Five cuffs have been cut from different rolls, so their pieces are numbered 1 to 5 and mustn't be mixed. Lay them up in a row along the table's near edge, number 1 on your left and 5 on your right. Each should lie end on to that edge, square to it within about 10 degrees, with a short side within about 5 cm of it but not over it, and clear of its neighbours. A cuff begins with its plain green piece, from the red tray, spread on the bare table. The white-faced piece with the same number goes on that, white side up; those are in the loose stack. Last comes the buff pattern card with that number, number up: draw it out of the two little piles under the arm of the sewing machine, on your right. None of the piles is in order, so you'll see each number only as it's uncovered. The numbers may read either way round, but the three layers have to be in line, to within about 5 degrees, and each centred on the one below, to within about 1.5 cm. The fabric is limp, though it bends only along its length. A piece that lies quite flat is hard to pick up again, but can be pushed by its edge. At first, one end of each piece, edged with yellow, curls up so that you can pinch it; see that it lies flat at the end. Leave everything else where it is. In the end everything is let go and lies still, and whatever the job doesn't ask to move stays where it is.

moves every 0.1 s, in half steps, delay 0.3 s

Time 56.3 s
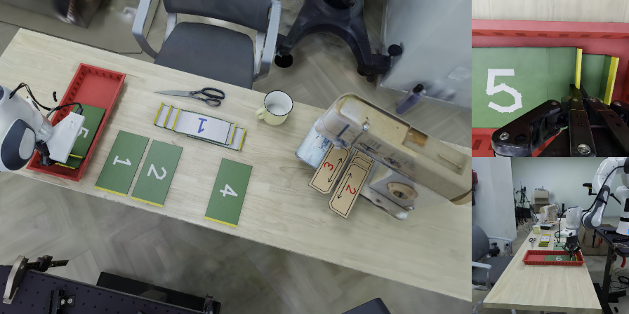C570 R382726330500600499478499403004e394574253

R501450508
R506414515
R509398518
R510398535
R513402547
R517410564
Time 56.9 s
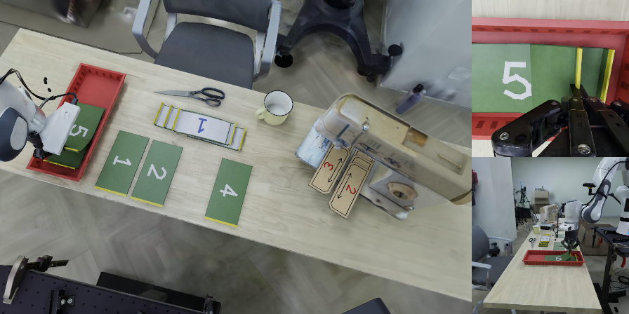C570 R382712334499600500478499402004e396569250

R518414569
R518414569
R518412567
R513404547
R511398530
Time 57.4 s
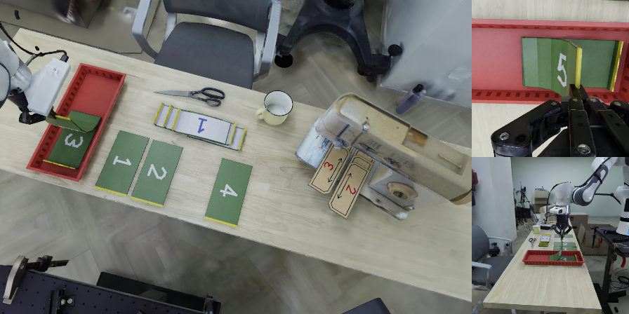C570 R386688350499600500478500403004e400563247

R535428505
R560460493
R573486488
R566488487
R564492483
